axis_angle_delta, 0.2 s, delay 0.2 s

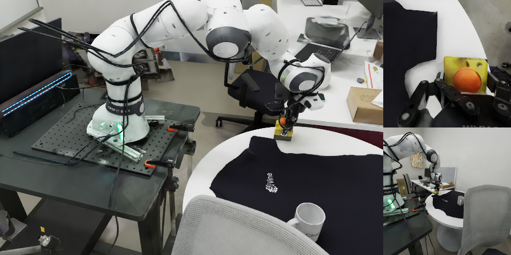R 533 324 36, -24 -2 -97, -7 100 0, 76. Camera 517 -877 907, -24 76 -61, 95 31 0

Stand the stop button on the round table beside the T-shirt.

position: 0.1 -0.1 0.0; rotation: 0.75 0.38 -0.55 0.3; gripper: 8.8
